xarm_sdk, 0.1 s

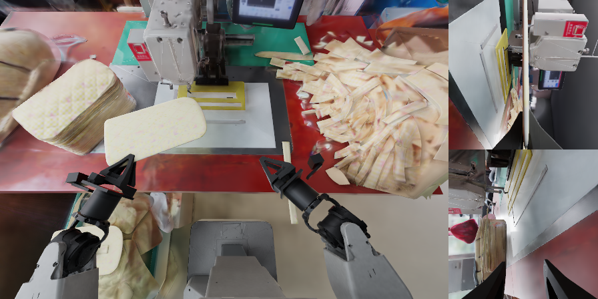R 379 -59 91, 74 61 -30, -14 -29 -95, 35. L 377 296 122, 95 -30 -9, 10 2 99, 3. Camera 261 54 516, 35 0 -94, 1 -100 0
right.set_servo_cartesian([379.3, -59.4, 90.7, -107.6, -7.5, -48.1])
right.set_gripper_position(333)
left.set_servo_cartesian([376.5, 295.7, 122.5, 95.2, 2.8, 72.5])
left.set_gripper_position(27)

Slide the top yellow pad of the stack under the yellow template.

right.set_servo_cartesian([382.1, -50.4, 89.7, -105.8, -3.4, -48.2])
right.set_gripper_position(341)
left.set_servo_cartesian([385.4, 270.6, 116.3, 95.7, 4.0, 66.7])
left.set_gripper_position(0)
